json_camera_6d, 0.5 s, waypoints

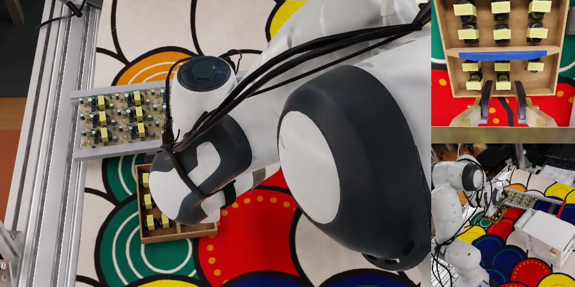R -25 85 967, -3 54 84, -12 -84 53, 27. Camera 892, 2 -54 -84
{"arm": {"position": [-0.025, 0.085, 0.967], "rotation": [-0.993, 0.085, -0.087, -0.119, -0.838, 0.533], "gripper": 0.027}}

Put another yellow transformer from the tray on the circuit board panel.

{"arm": {"position": [-0.026, 0.087, 0.973], "rotation": [-0.993, 0.086, -0.086, -0.119, -0.838, 0.533], "gripper": 0.009}}
